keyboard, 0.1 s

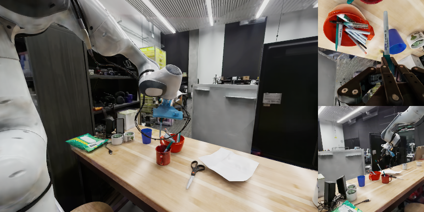R 12 223 720, -13 79 60, -99 -14 -4, 12. Camera 447, 0 19 98, 100 1 0

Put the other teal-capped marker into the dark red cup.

> a2 r1 s1 q1 l1 x12
